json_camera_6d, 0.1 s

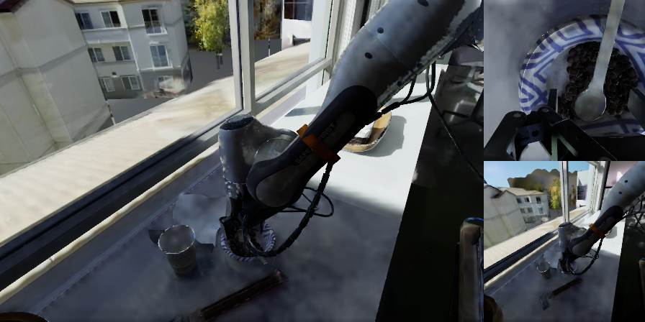R 17 203 721, 8 82 56, -83 36 -42, 73. Camera 616, -5 -83 -56
{"arm": {"position": [0.017, 0.203, 0.721], "rotation": [0.547, 0.436, -0.715, -0.834, 0.361, -0.418], "gripper": 0.073}}

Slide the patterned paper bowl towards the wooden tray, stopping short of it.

{"arm": {"position": [0.018, 0.221, 0.733], "rotation": [0.562, 0.434, -0.704, -0.825, 0.349, -0.444], "gripper": 0.073}}
